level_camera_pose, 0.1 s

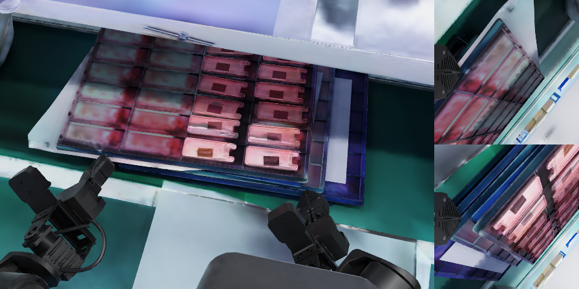R 181 946 511, 3 51 86, 80 -52 28, 0. L -220 911 573, 16 44 88, 83 -55 12, 0. Camera 990, 0 83 56, 100 0 0
R545737378503551586580448528000 L445728393516544588583445512000

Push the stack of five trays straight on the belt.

R545737378503550586580447528000 L445728395516544588583445513000
